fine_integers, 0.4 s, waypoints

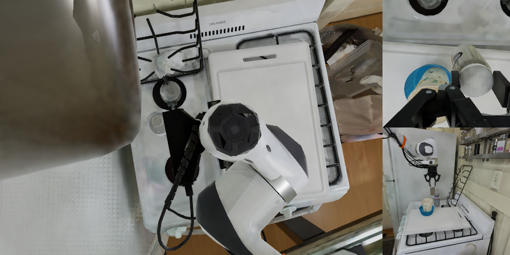R 518 200 276, 1 0 -100, 98 -20 1, 39. Camera 507 261 1095, 6 -2 -100, -38 -92 -1
51766,19991,27624,24227,19824,94,3926

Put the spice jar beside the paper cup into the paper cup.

46169,13803,28952,24094,20164,31,12
